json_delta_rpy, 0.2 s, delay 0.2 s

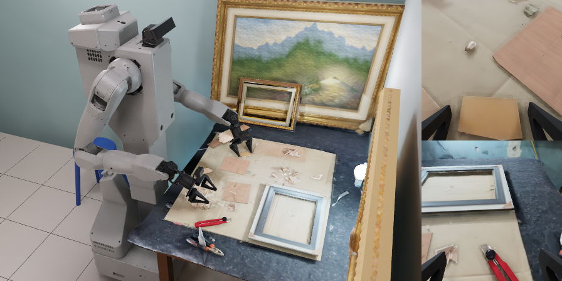R 454 -250 140, 94 -2 -35, -2 -100 -1, 89. L 465 271 12, 55 -53 -64, -71 -71 -2, 76. Camera 894 -1448 1301, -28 77 -56, 94 34 0

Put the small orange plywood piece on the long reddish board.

{"left": {"position": {"x": 2.4, "y": -0.1, "z": 6.3}, "rotation": {"roll": -0.3, "pitch": -0.8, "yaw": -0.3}, "grip": 0.86}}
